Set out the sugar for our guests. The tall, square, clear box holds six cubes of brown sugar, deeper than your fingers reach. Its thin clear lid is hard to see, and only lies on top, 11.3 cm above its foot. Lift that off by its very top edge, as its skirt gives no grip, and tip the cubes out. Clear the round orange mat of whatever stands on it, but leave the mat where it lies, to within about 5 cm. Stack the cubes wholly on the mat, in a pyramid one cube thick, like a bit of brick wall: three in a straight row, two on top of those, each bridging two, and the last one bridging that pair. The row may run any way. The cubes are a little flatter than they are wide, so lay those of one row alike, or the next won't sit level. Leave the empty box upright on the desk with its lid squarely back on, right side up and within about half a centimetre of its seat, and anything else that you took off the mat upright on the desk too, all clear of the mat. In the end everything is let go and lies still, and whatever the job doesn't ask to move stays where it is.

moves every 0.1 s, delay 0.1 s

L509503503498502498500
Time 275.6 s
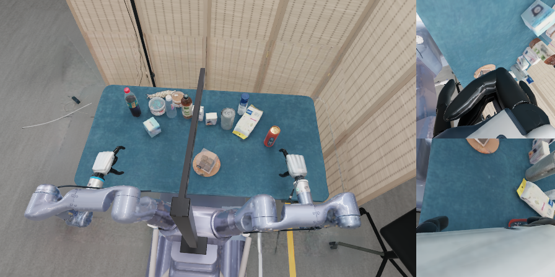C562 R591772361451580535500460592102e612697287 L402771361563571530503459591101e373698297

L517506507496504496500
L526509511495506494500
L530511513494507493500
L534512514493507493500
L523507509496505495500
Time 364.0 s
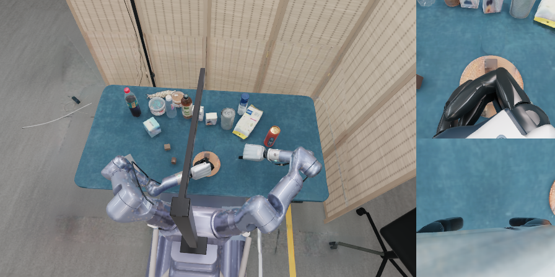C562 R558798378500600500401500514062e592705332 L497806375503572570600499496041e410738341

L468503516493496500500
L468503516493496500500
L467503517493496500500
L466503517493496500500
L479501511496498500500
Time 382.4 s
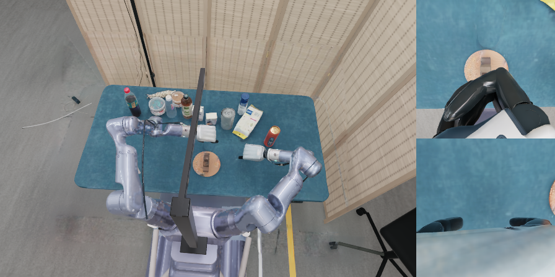C562 R558798378500600500401500514063e592705332 L503782394500600500600500493034e431686358

hold
hold
hold
hold
hold
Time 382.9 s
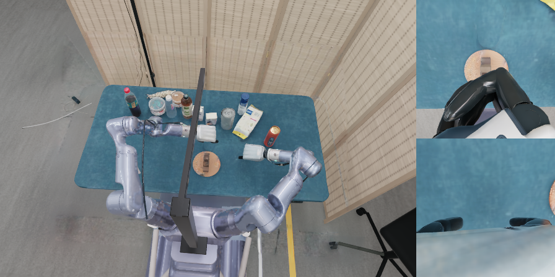C562 R558798378500600500401500514063e592705332 L503782394500600500600500493034e431686358

done
